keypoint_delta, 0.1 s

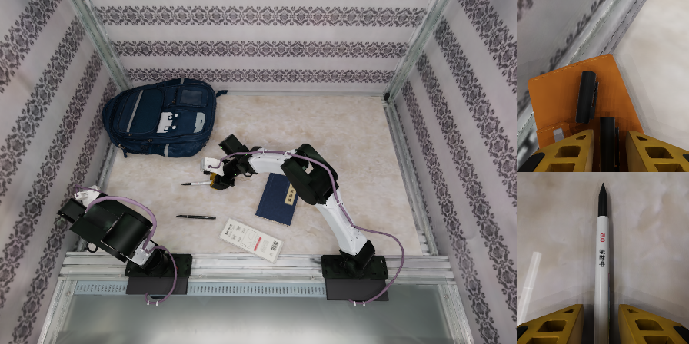R -167 941 495, -70 71 -6, -7 1 100, 21. L -523 925 378, -33 73 59, 87 -1 49, 19. Camera 954, 0 87 49, 100 0 0

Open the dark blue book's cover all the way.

R500500500500500496500500504 L499500499495500499503499504
